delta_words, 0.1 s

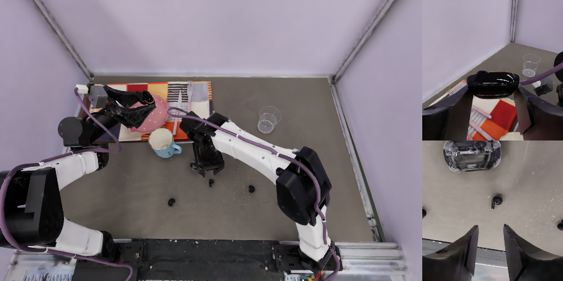R -10 720 242, -7 100 4, 98 6 21, 34. L -193 527 398, 80 -23 56, 57 -1 -82, 54. Camera 801, 0 89 45, 100 0 0

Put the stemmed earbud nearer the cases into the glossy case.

R right 4 down 4 near 3 tipnear 2 cw 1 tipright 4 open 1 L close 19
